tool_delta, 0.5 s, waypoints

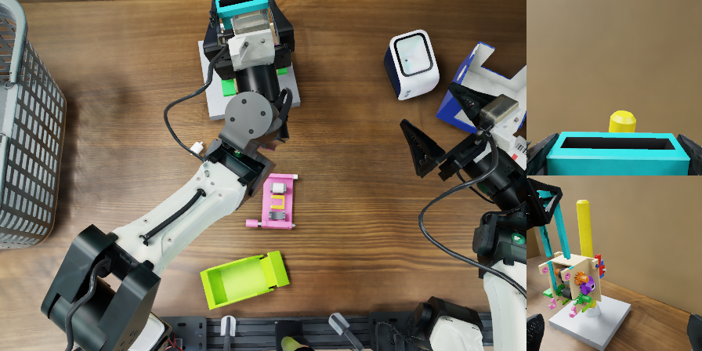R 245 591 279, -61 1 79, 79 0 61, 94. L -31 519 403, -19 -24 95, 98 -11 17, 72. Camera 903, 0 96 29, 100 0 0

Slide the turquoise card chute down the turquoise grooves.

R500500500500500500501 L491499497500502499459
